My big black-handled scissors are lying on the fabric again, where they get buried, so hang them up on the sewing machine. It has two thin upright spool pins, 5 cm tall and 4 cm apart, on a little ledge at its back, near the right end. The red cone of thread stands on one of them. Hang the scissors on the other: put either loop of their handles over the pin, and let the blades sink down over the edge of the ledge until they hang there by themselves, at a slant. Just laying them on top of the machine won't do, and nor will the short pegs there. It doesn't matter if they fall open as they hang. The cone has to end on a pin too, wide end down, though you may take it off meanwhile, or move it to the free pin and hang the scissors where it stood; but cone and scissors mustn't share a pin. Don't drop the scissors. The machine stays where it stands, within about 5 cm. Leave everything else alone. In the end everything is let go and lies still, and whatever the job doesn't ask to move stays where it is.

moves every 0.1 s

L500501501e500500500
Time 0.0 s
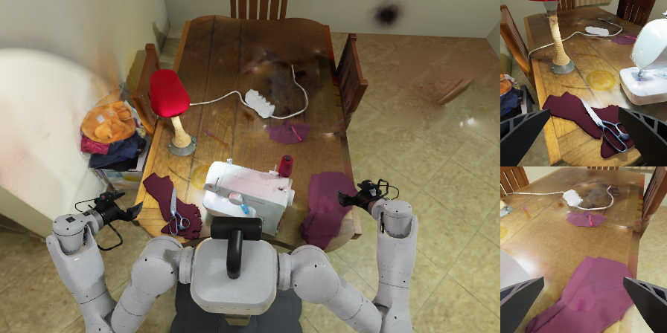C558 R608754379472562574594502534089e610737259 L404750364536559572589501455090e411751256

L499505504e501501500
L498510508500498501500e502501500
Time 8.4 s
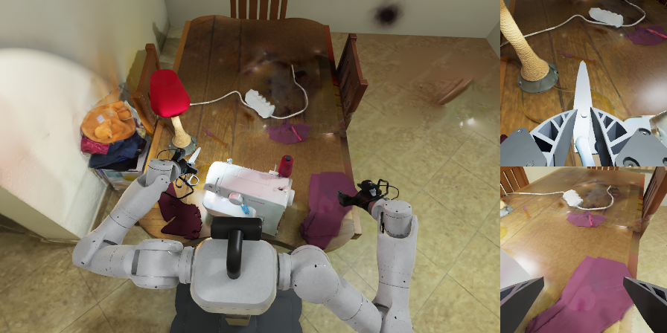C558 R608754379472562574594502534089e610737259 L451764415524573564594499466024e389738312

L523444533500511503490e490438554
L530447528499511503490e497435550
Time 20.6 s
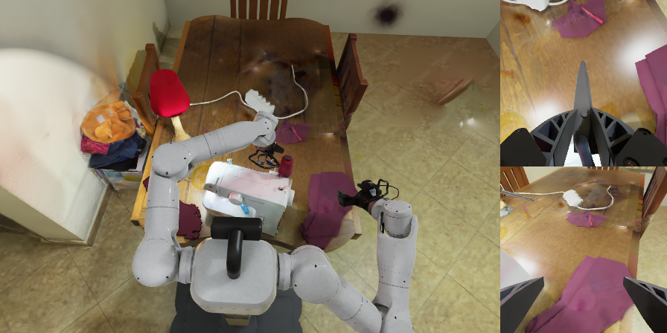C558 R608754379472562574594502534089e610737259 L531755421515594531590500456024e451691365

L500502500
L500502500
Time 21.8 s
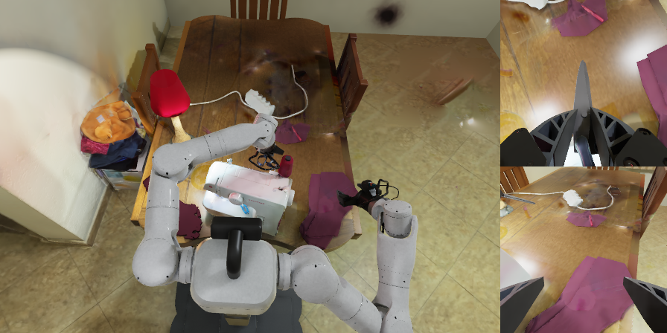C558 R608754379472562574594502534089e610737259 L531757421515594531590500456024e450693366

L499502500
L500502500
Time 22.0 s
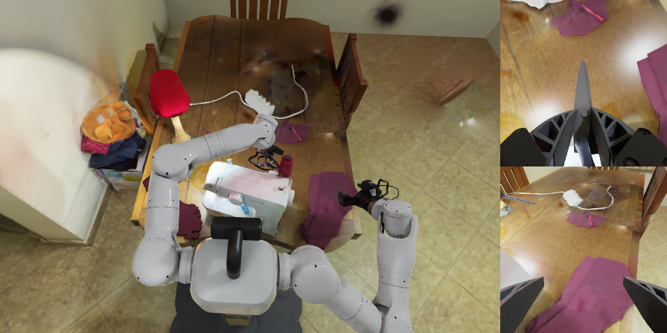C558 R608754379472562574594502534089e610737259 L531758421515594531590500456024e450693366

L500503501
L500503500
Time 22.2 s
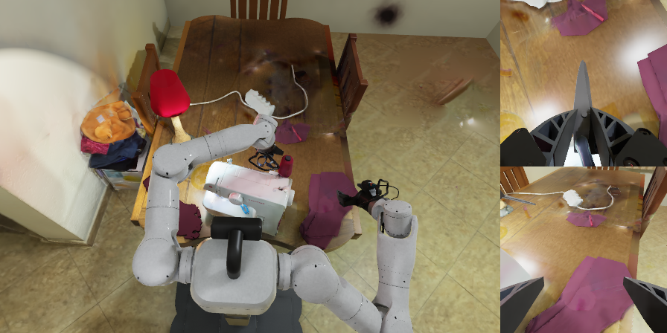C558 R608754379472562574594502534089e610737259 L531758421515594531590500456024e450693366

L500503500
L500503500
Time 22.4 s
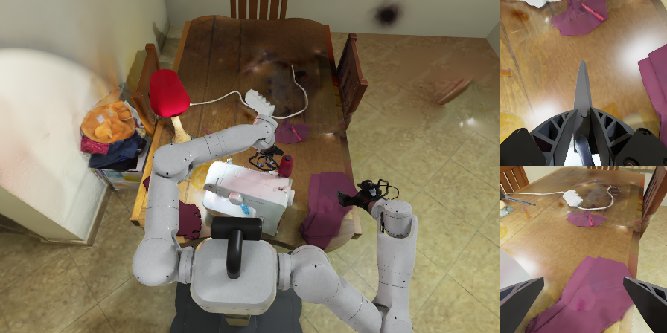C558 R608754379472562574594502534089e610737259 L531759421515594531590500456024e450694366

L500503500
hold
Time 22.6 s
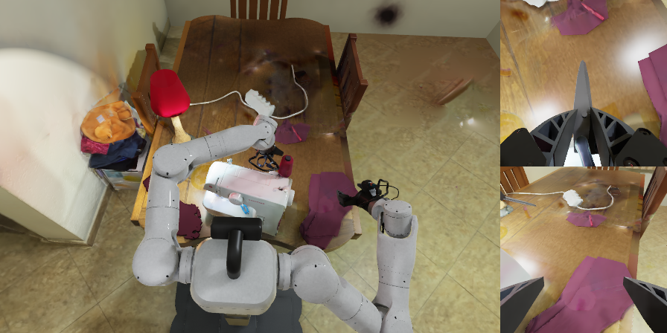C558 R608754379472562574594502534089e610737259 L531759421515594531590500456024e450694366

L500502500
L500502500
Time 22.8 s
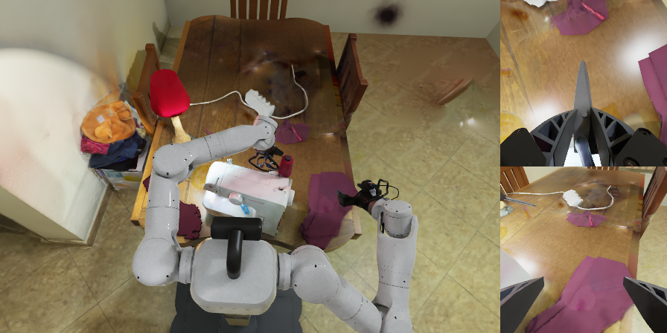C558 R608754379472562574594502534089e610737259 L531760421515594531590500456024e450694366

L500503500
L500503501
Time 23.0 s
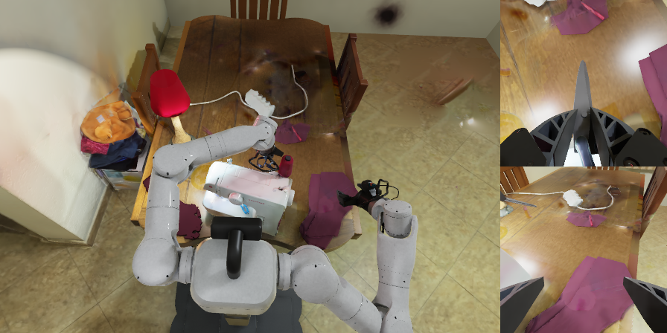C558 R608754379472562574594502534089e610737259 L531760421515594531590500456024e450694366

L500503501
L500502500
